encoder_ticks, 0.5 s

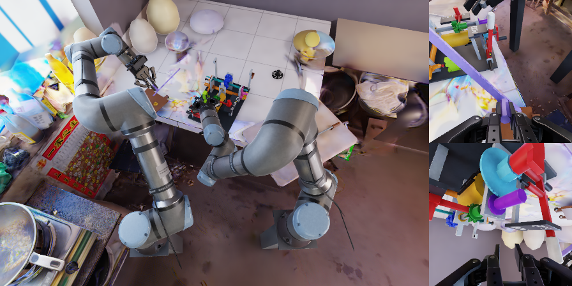R joints -30 -120 -120 27 44 -162, 593 57 176, 91 14 -39, -20 97 -12, 27. L joints -70 -139 -46 -117 68 158, 702 311 150, -35 -52 -78, -75 65 -10, 15. Camera -122 18 1068, 47 0 -89, -4 -100 -2
1703,679,678,2352,2552,205,27,1247,463,1520,718,2824,3851,15

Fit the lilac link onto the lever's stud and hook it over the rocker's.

1703,679,678,2352,2552,205,27,1244,407,1351,552,2531,4176,0
